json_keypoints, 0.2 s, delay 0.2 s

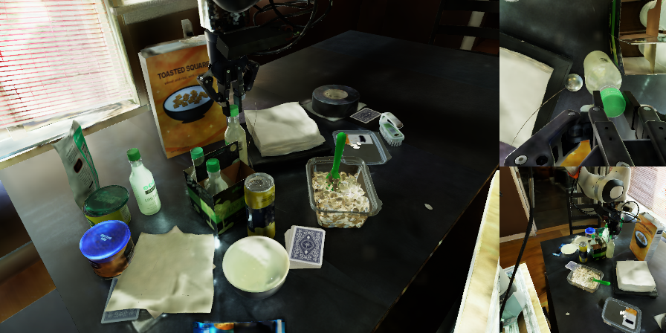R 615 15 213, 1 -1 -100, 32 95 -1, 25. Camera 206 496 533, 49 -63 -60, -81 -58 -5
{"arm": {"points": [614.3, 16.3, 332.9, 608.1, -6.5, 213.1, 622.4, 36.3, 212.8]}}

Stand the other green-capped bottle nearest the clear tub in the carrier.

{"arm": {"points": [602.6, 25.4, 494.3, 599.5, 16.7, 374.3, 605.7, 35.8, 374.4]}}
